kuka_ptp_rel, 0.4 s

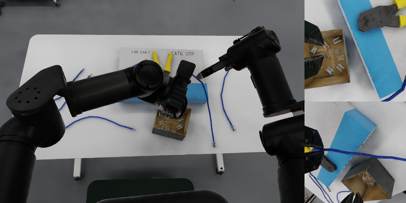R joints -60 -25 36 -52 -171 -62 -90, 554 -216 138, -3 61 -79, -62 61 49, 4. L joints -74 8 -88 -77 142 41 75, 412 -96 105, 15 -7 -99, -40 -92 0, 20. Camera 131 20 862, 40 -7 -92, -2 -100 6

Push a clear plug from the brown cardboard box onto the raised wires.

R: GRIP(0.0)
L: PTP_REL {A1 1.31, A2 -2.54, A3 -2.33, A4 5.91, A5 -4.44, A6 1.38, A7 -5.75}
L: GRIP(20.4)
